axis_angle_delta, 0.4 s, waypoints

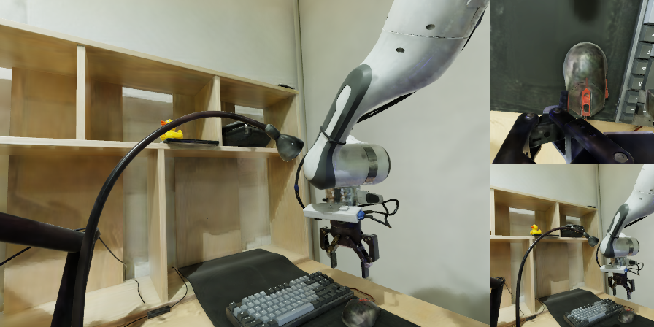R 569 -212 120, 0 0 -100, 100 6 0, 77. Camera 239 328 370, 82 -57 7, -57 -82 -5

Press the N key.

position: 0.4 0.5 0.0; rotation: 0.42 -0.10 0.90 3.6; gripper: 7.0
